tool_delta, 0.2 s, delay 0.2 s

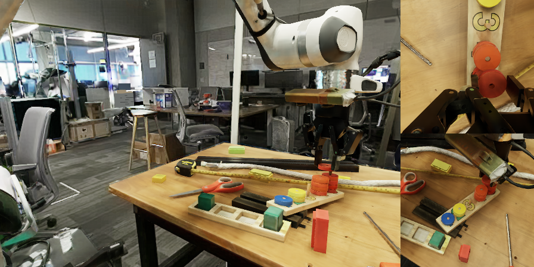R 298 210 576, -6 100 -7, -53 3 85, 35. Camera 298, -1 22 98, 100 3 0

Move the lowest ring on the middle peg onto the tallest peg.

R497498500500500500465
